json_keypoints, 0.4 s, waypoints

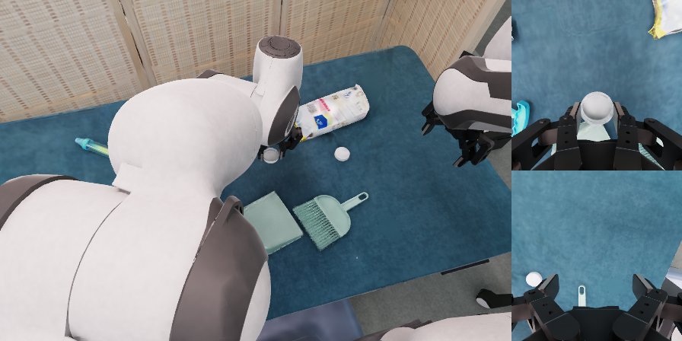R 356 -457 202, 0 0 -100, -98 -20 0, 85. L 515 -134 104, 0 1 -100, -23 -97 -1, 37. Camera 95 51 840, 46 -16 -87, -33 -95 0
{"right": {"points": [356.2, -457.6, 322.0, 407.3, -447.1, 201.9, 304.5, -467.7, 202.1]}, "left": {"points": [515.2, -134.7, 223.8, 508.5, -161.4, 103.6, 521.6, -106.4, 104.0]}}

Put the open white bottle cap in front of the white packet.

{"right": {"points": [356.4, -457.5, 322.0, 407.4, -447.0, 201.8, 304.5, -467.7, 202.2]}, "left": {"points": [535.6, -254.8, 211.3, 531.4, -269.8, 91.2, 538.9, -238.4, 91.4]}}
